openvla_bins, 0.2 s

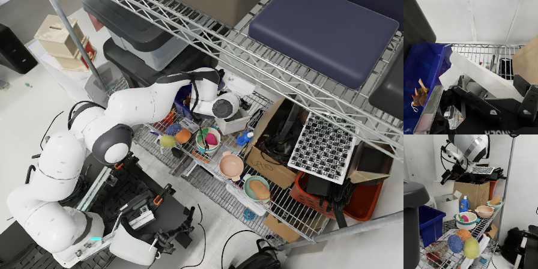R 163 -170 1224, 27 -24 93, 87 48 -13, 88. Camera 1251, -2 -45 -89

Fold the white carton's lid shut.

110 139 138 112 127 121 255
